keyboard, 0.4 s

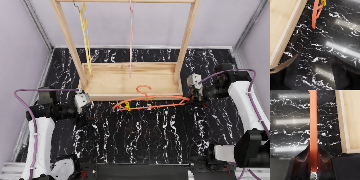R 207 766 411, -85 52 5, 4 -2 100, 9. L -198 781 375, 76 52 38, 40 9 -91, 64. Camera 960, -1 85 53, 100 1 0

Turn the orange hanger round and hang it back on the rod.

R> a9 r4 w7 q2 j1 x9
